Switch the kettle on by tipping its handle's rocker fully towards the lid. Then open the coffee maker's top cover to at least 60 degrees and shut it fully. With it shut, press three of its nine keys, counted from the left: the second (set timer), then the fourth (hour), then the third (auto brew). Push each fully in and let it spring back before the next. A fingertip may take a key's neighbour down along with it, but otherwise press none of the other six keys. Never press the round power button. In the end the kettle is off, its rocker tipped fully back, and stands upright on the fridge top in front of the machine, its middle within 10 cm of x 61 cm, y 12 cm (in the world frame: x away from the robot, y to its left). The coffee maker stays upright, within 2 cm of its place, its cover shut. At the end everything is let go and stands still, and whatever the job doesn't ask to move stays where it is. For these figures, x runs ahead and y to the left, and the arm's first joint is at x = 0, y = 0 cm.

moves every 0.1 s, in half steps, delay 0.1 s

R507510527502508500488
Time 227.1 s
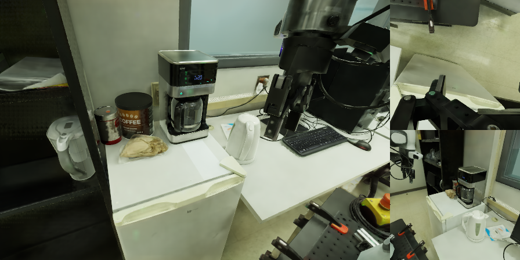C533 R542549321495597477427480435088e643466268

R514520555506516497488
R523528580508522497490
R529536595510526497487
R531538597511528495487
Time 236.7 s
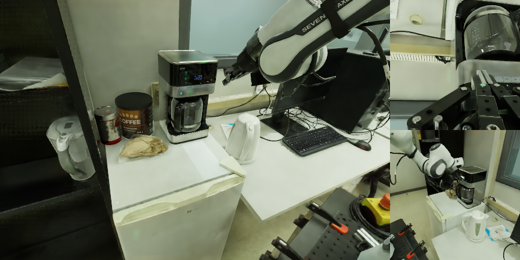C533 R529558423461574555417497444000e611462307

R451470489530488517500
R471482495521492510500
R477484496519494506500
R482484498517496506500
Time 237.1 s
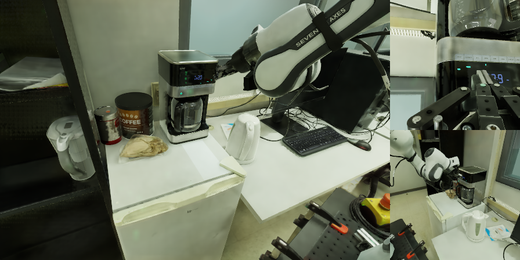C533 R521553422451562561420497440000e609463310

R479482496517496506500
R481484494515496504500
R485486496512496503500
R488486497512496503500
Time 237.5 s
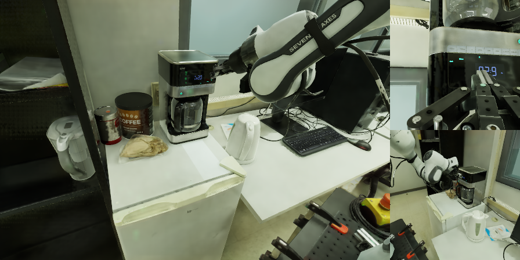C533 R517552422447556564422497438000e607464312

R488484499512496503500
R486484500514496502500
R490486499512496501500
R494490501510498499500
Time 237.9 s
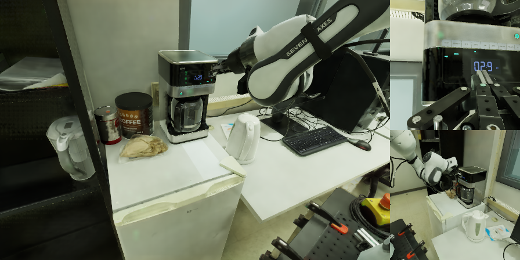C533 R515550422445552565422497437000e606464313

R498492500506498499500
R500490502506500497500
R500490502506500497500
R500490502506500497500
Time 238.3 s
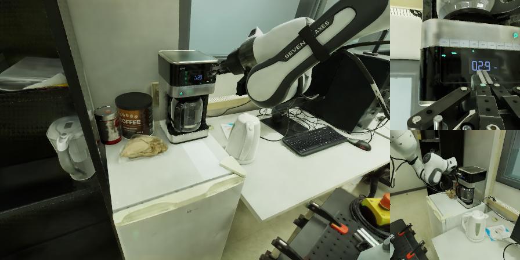C533 R515550421445551566423498437000e605465314

R500492500
R502494500
hold
hold
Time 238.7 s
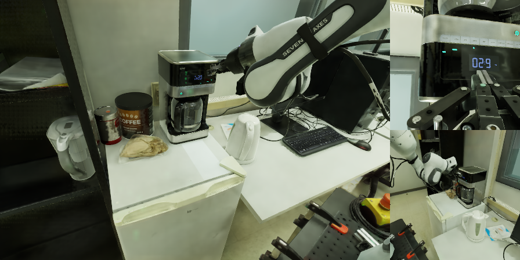C533 R515549422445550567423500436000e605465313

hold
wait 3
R499494512
R498492522
R499492526500502500500
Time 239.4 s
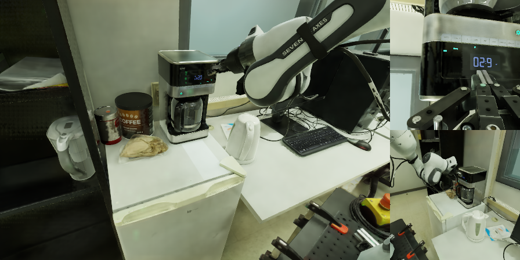C533 R515549422445550567423500437000e605465313

R497498530
R498506532
R497512528
R495514529
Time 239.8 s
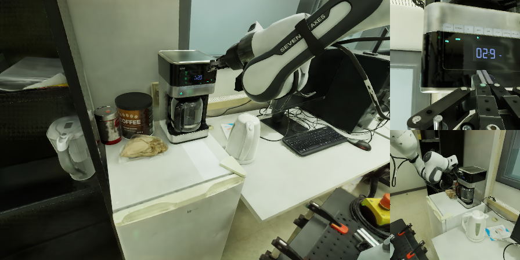C533 R514546424445548568422500437000e605465314

R495514529
R497514526
R497514525
R499514524
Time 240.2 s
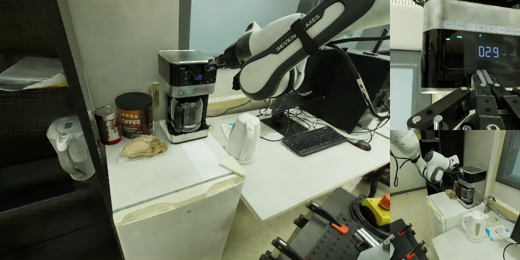C533 R513546427445548568422500437000e604466316

R499514524
R499514524
R500514520
R502514518
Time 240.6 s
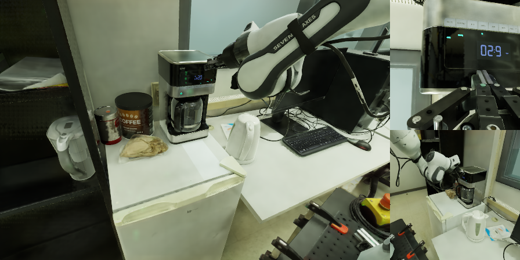C533 R512546428445548568422500437000e603466317

R504514514
R506514513
R505514511
R505514511
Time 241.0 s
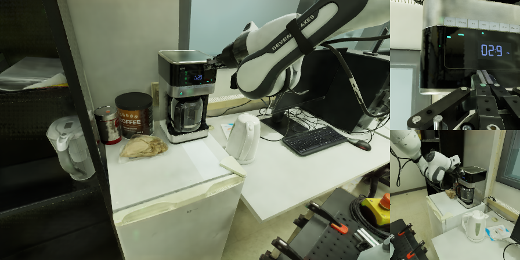C533 R512547429445548568422500437000e603466317

R505510511
R503506508
R500504504
hold
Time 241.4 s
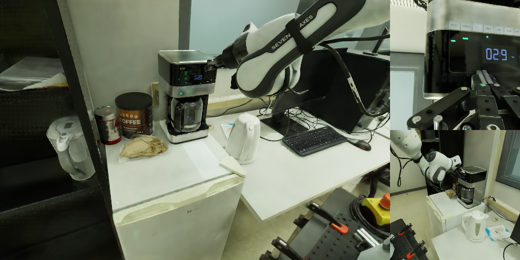C533 R512548430446550568422500438000e603467318

hold
R498498504
R496492504500500500500
R497486506
R497480506
R497474506
R497468508
R495462509
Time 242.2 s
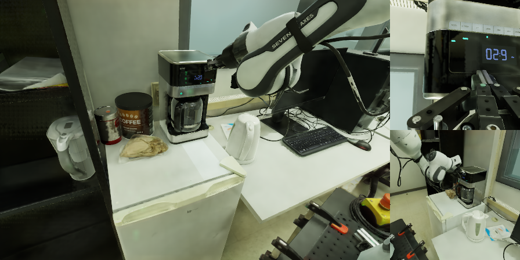C533 R512548430446551567422500438000e603466317

R495454509
R495446509
R495440509
R495434511
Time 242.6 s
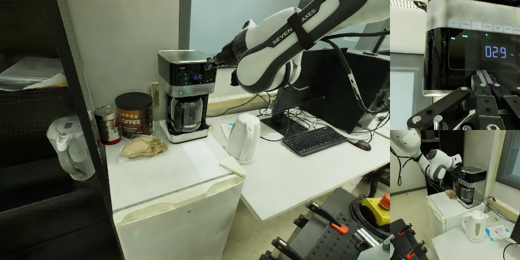C533 R512546430446552567422500437000e604466316

R495432513
R496426515
R496426517
R500500500500500500500
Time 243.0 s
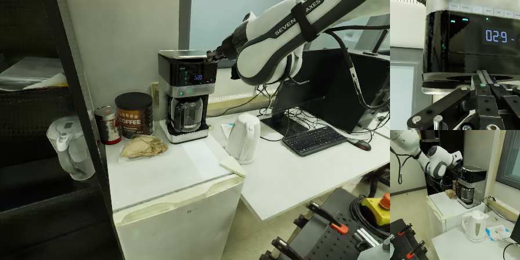C533 R511542431446551567422500437000e605465315

R500500500
R503514494
R503510494
R503506494
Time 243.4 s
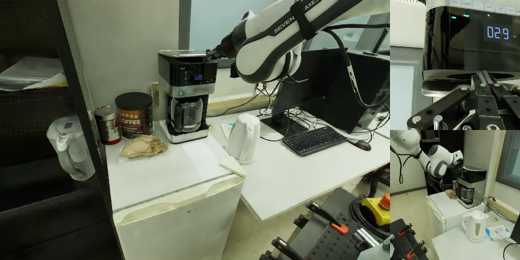C533 R511541432446551567422500437000e605465315

R503506494
R505498493502502502500
R508490495
R506478495
R506468497
R504454500
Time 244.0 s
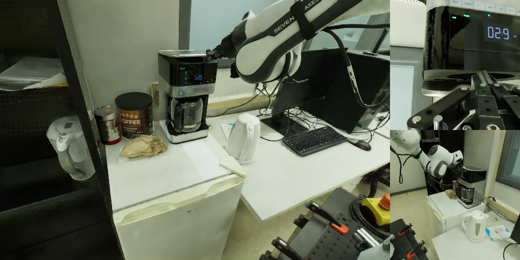C533 R511541432446551567422500437000e605465315

R502440500
R497426506
R491418513500502502500
R486406524
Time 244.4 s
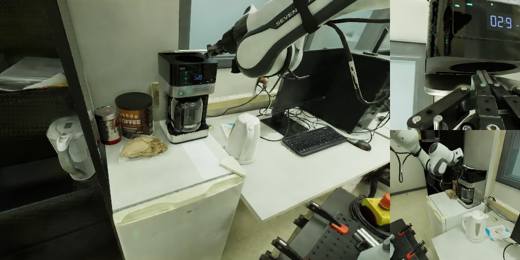C533 R512536433447551568422501438000e605465314

R481398530
R474394541500502502500
R469394550
R464398556500504502500
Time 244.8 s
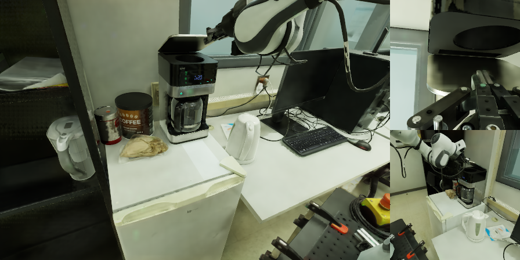C533 R510524438447550568422501438000e606464312

R461404563498506502500
R456414573498506504500
R448422580498506504500
R452440572498504504500
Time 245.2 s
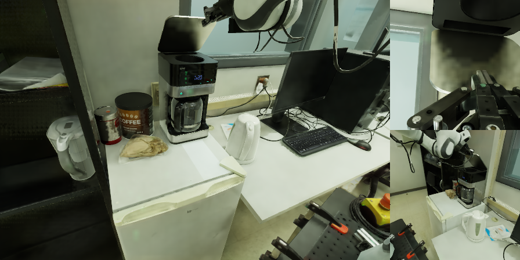C533 R507511446448550569421502439000e604465313

R458458559498504504500
R467474546497504506500e459522527
R472482535496502504500
R475482527
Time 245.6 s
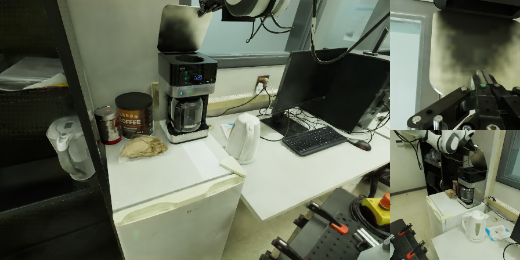C533 R503506453449550570420502440000e600467317

R474480521
R476480519
R480482516
R481486512
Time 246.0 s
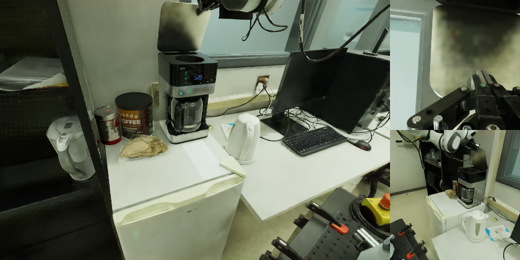C533 R502504456449550570420501440000e598469319

R485488508
R486490504
R488492501
R488492501
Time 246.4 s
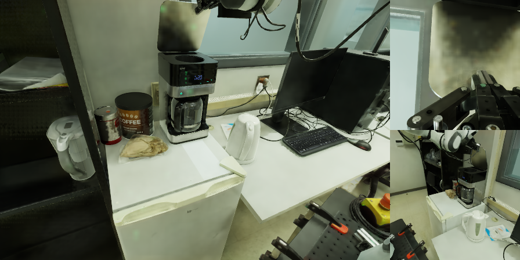C533 R501504457449550570420501440000e597469320

R488492501
R490492501
R492494499
R494498499
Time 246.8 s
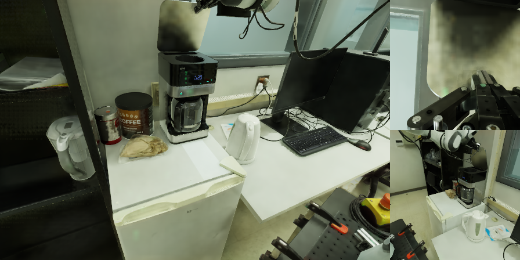C533 R500503458449550569420501440000e596470320

hold
hold
hold
hold
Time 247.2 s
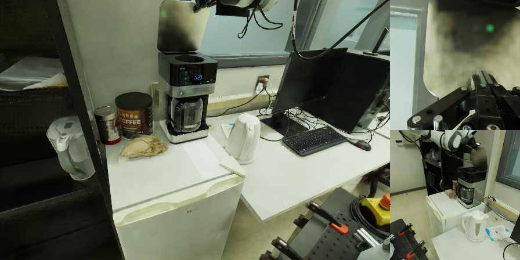C533 R499503458448550569420500440000e596470320

hold
R512510483
R520520464
R530538440
R540550421
R538540425
R541548419500498504500
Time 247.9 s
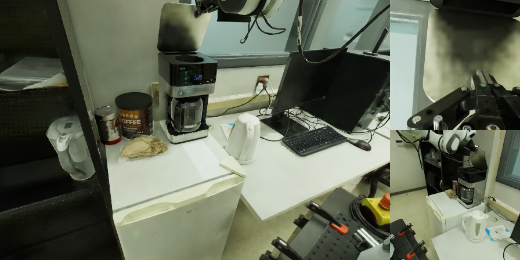C533 R501507454449551569420502440000e597469318

R543552417
R538548423
R536558422
R534564422
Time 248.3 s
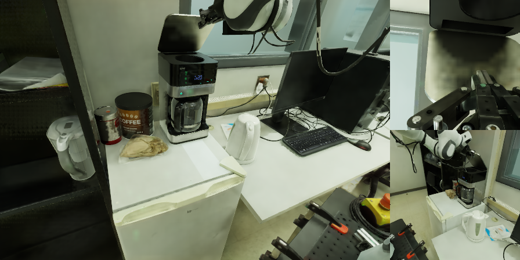C533 R505515447449551569420502440000e601466314

R531554430
R529562432498498504500
R527564435499496506500
R522548445501496506500
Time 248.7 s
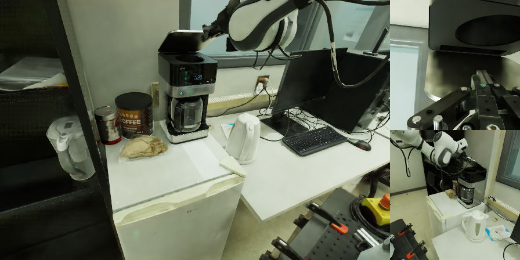C533 R508526440449551569420502439000e602465312

R523548449501498506500
R521548451501498506500
R515544452501498506500
R511542453501498508500
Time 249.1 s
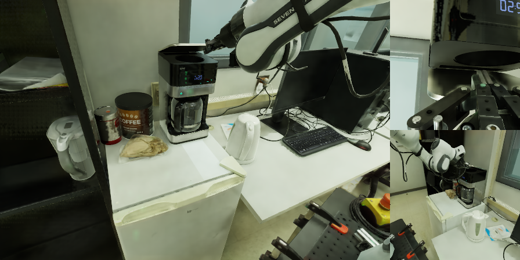C533 R511535436449552569421502439000e603465313

R509534455501498508500
R507526457501498508500
R509518457501498508500
R509512455501498508500
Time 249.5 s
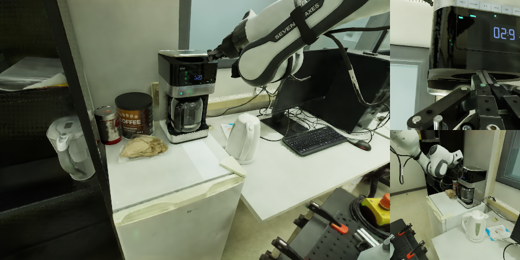C533 R513541433448551568421503439000e602465313

R506524441496496504500
R502536427494494503500
R486546423490492499500
R469554423488490497500
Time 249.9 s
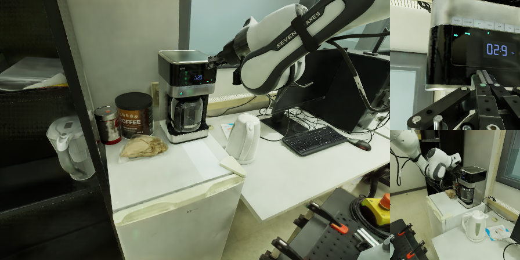C533 R513547428448553567422503437000e602465313

R473540437490492497500
R464548444487492495500
R459556452485492494500
R457556456485492494500
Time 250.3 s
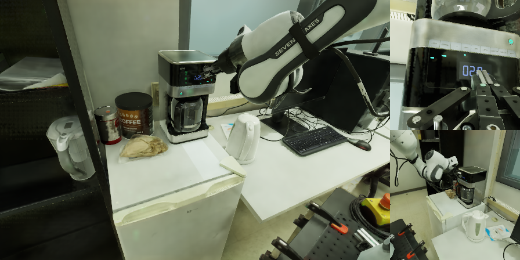C533 R509554421447558562425502434000e601466312

R454554463485492494500
R455546473487494495500
R459538478489494495500
R466530484492496497500
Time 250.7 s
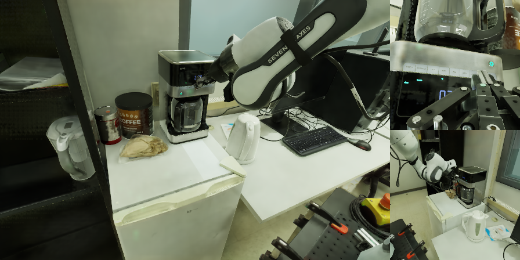C533 R503562416448564556428502431000e597467314

R470524485492496499500
R476518486492498499500
R479512492494498501500
R482508500
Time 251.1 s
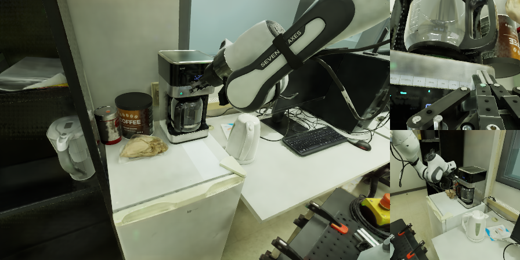C533 R500566415449567553429502430000e595469315

R482506504
R483506506
R482506504
R484504500
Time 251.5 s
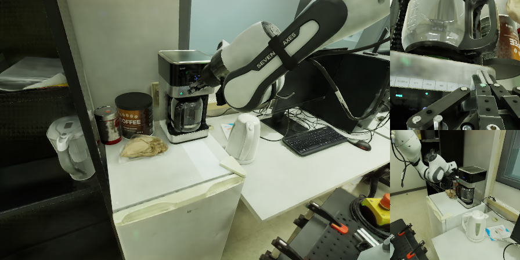C533 R498567417449567553429502429000e593469317

R487502495
R491500493
R493498493
R495498490
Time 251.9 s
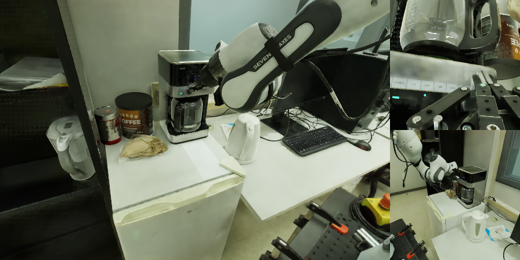C533 R497568417449567553429502429000e592470318

R497498492
R499498494
R500496496
R502496496
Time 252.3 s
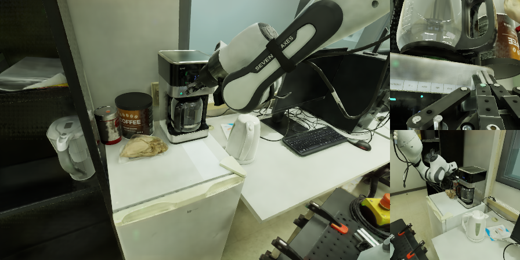C533 R496568417448567552429500429000e593470318

R502496496
R502496498
R502496498
R502496498
R502498498
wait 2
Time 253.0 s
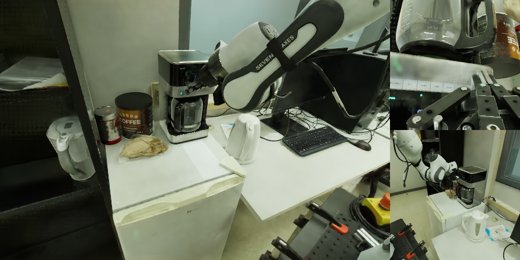C533 R496567417448567552429500429000e593470318

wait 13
R497496506498502498500
R495494513
R492492519
R490492519
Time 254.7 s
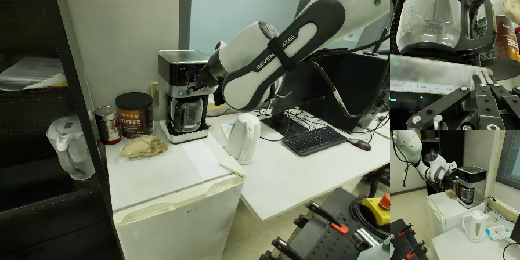C533 R497568416449568552429500429000e593470318

R488494523
R489496525
R489498527
R487500528
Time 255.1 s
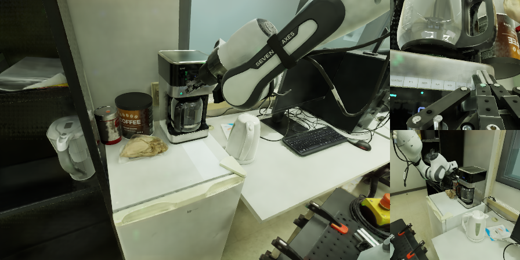C533 R496567417449569552429500430000e594470318

R487502528
R485504526
R486506524
R486508524
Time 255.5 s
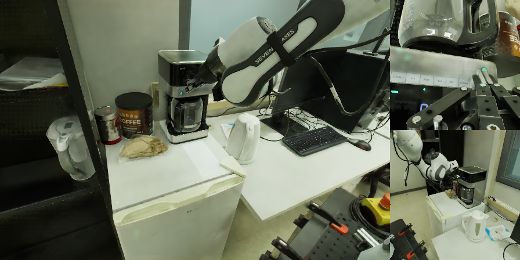C533 R496566418449569552429500430000e594470318

R486508522
R486508522
R486508522
R488508519
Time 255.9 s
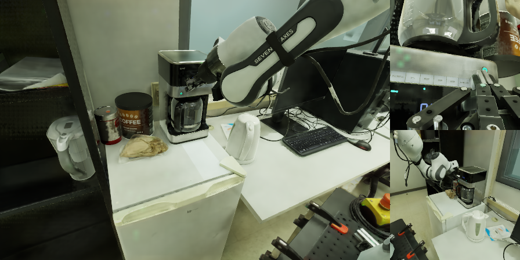C533 R496566419449569552429500430000e594470319

R492506515
R495504507
R498500504
R499498506
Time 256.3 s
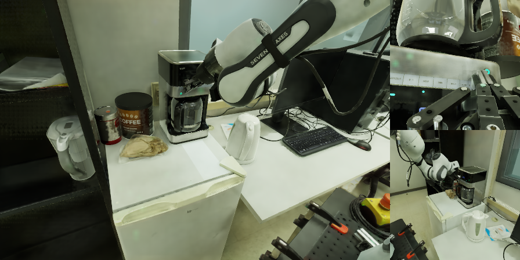C533 R494567420449569552429500430000e592471320

R499496508
R497496510
R497496510
R497496510
R497496510
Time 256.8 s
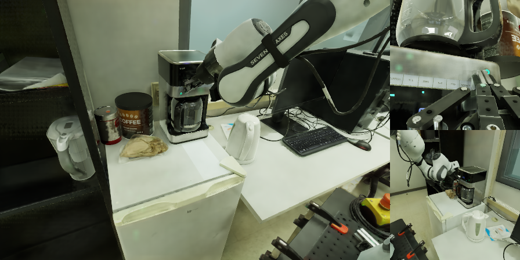C533 R494567420449569551429500430000e592471320

R497496510
R497496510
R497496510
R497496510
R497496510
R504496498
R510496485
R518496482
R526496481
R534496484500504502500
R543496489
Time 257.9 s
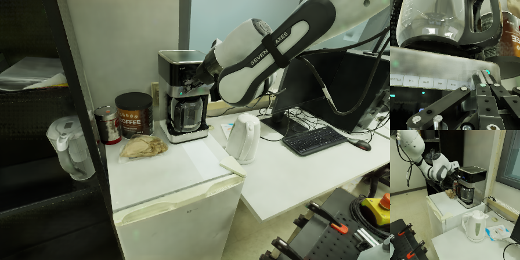C533 R495568420449569551429500430000e592471320

R545492491500506502500
R545488491502506502500
R537486488
R533486486
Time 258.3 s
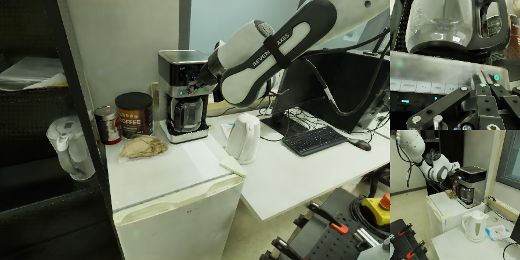C533 R498569422451570552427501431000e593471320

R531484487500504504500
R531484489500504504500
R533484488500504504500
R529484487500504504500
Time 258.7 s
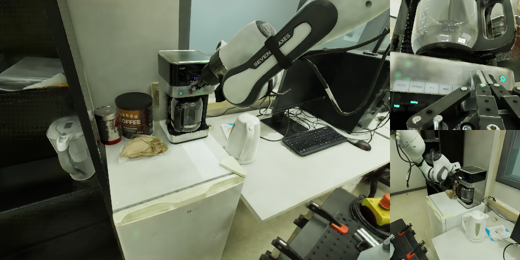C533 R500569423452570553427501432000e593471320

R524482483
R520482482
R520482482
R520482482
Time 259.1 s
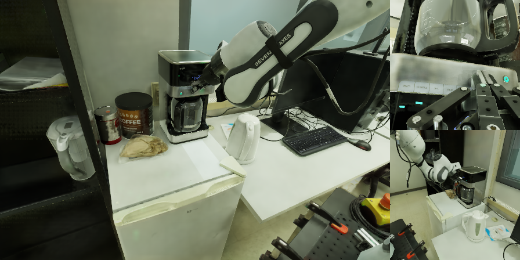C533 R501569423452570553426501432000e594471320

R518484482
R514490484
R509500487
R501506490
